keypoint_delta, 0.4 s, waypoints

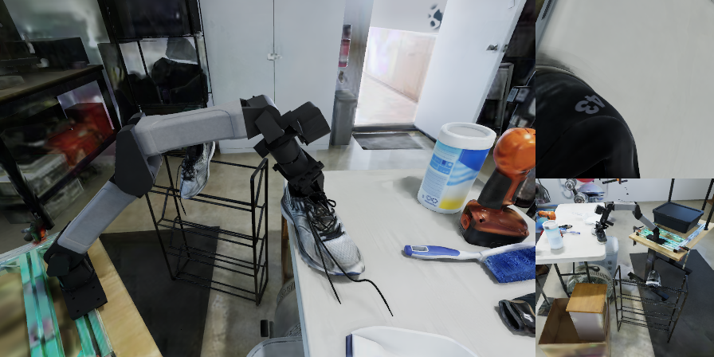R 114 365 506, 40 81 43, 76 -56 34, 10. Camera 448, -1 53 85, 100 2 0

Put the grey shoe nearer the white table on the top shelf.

R442445506504496503489507496
